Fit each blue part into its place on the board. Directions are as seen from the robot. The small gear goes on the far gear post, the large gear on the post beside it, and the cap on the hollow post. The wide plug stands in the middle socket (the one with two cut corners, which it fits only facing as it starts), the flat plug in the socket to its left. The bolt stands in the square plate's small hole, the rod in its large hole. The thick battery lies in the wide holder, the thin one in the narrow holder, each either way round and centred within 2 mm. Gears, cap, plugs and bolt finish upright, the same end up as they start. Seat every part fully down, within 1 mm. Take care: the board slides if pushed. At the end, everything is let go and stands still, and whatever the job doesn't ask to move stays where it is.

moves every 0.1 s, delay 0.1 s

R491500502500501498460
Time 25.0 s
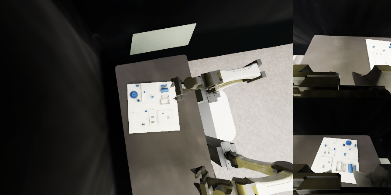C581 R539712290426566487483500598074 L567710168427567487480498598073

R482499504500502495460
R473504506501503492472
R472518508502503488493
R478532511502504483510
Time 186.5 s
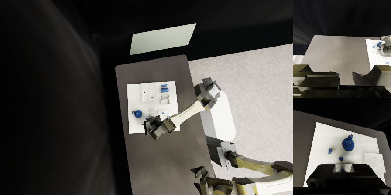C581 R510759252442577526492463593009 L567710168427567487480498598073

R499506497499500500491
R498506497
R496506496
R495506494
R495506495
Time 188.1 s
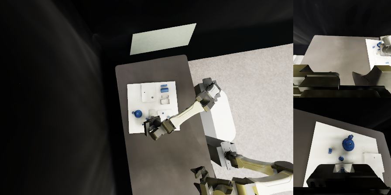C581 R510759252443577528492461592009 L567710168427567487480498598073

R501507482491499507491
R501506483484498506491
R501506486477498504491
R501506489472498501491
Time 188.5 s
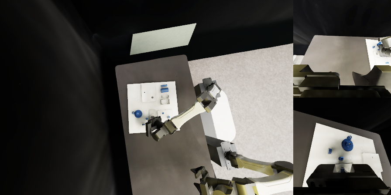C581 R510759252437572529496460591009 L567710168427567487480498598073

R502507490469497500491
R503507491468496499491
R503507490474497499491
R503508492477497499491
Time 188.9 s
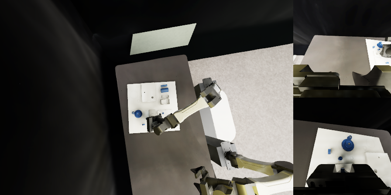C581 R510759252435575515495477597009 L567710168427567487480498598073

R504508495479497499491
R504508497479497500491
R504507497483498499491
R505506498488498498491
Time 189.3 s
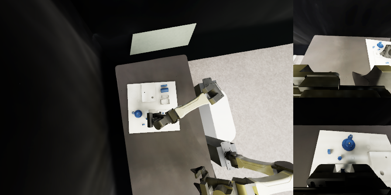C581 R510760253434575502494492600009 L567710168427567487480498598073

R505505498491498498491
R505505498492498498491
R505505498493499499491
R505505498493499499491
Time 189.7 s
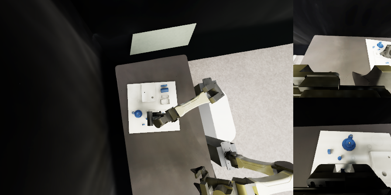C581 R510760253435576500494494600009 L567710168427567487480498598073

R505505498494499499491
R505505498494499498491
R505505498494499498491
R505505498494499498491
R502501499497499499491
R499497500500500500491
R500496500500500500515
R499494500500500500515
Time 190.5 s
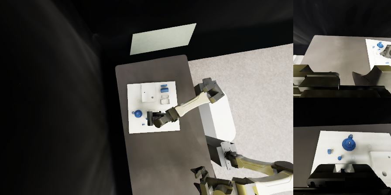C581 R510760253435576500494494600009 L567710168427567487480498598073

R499493501499500500515
R499492502
R500479501498500502500
R500466500497500503500
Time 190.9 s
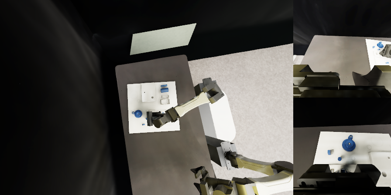C581 R509760253434575500494494600024 L567710168427567487480498598073

R502453500496500504500
R503442501496500505500
R497446494495500505500
R490453488495499505500
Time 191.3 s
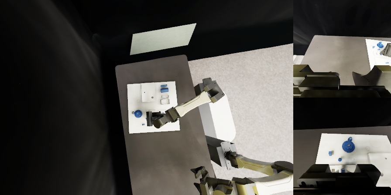C581 R509755252434575500494495600024 L567710168427567487480498598073

R483469481495498504506
R483487477496497502506
R485504476497497499500
R489513479498497497500
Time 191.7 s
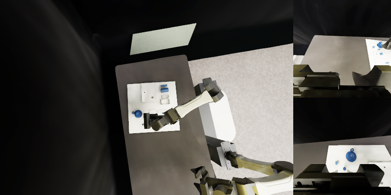C581 R499745245427569496494500600031 L567710168427567487480498598073

R495508486498498497500
R495500488498499498500
R495496489
R494496488
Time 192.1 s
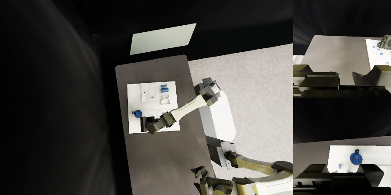C581 R495748241428569495493500600031 L567710168427567487480498598073

R500500492
R506505497500498497500
R508507500500498496500
R508506501500499496500
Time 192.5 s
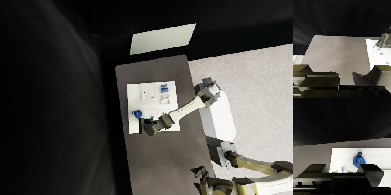C581 R494749239428569494493501600031 L567710168427567487480498598073

R509508502501499496500
R509511503501499495500
R510513503501499495500
R510512503501499495500
R510510503501499495500
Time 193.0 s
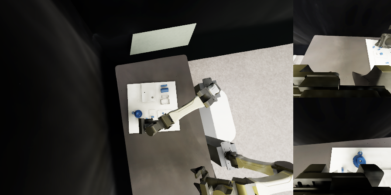C581 R494750239428570494493501600031 L567710168427567487480498598073

R510509503501499495500
R510509503501499495500
R510508503501499495500
R510507503501499496500
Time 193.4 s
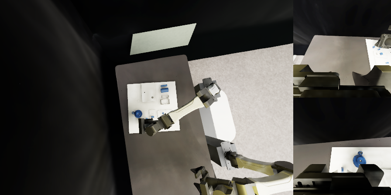C581 R494751239429570495493500600031 L567710168427567487480498598073

R509506503501499496500
R507505502500499497500
R505502501
R502499501
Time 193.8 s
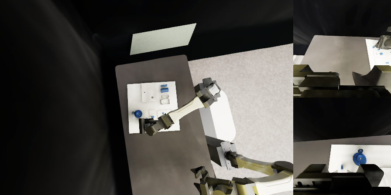C581 R496753239431573495492500600031 L567710168427567487480498598073

R500496501
R499494500
R498493500
R498493500
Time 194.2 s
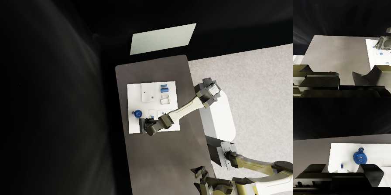C581 R497754239432574494492500600031 L567710168427567487480498598073

R498493500
R498493500
R498493500
R498493500
R498494500
R498494500
R499494500
R499494500
R499494499
R499495500
R499497500
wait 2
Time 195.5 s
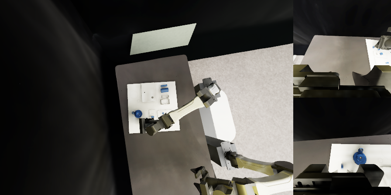C581 R497753239432573494492500600031 L567710168427567487480498598073

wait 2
R491498497499499503500
R483495495498499505500
R478495493497499507500
R475496490496498508500
R478502492498498505500
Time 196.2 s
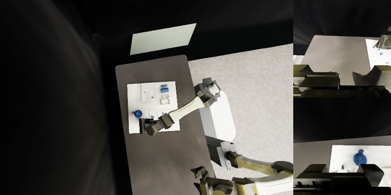C581 R495751238429570492491502600031 L567710168427567487480498598073

R483510496
R489519500502499499500
R493527503503499497500
R496531504504499495500
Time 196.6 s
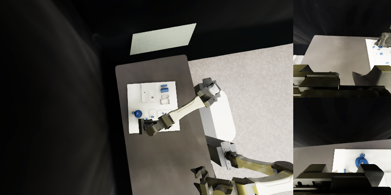C581 R493748236427567490491505599031 L567710168427567487480498598073

R496532504504499495500
R497534505505499494500
R498535506505499494500
R499535507505499493500
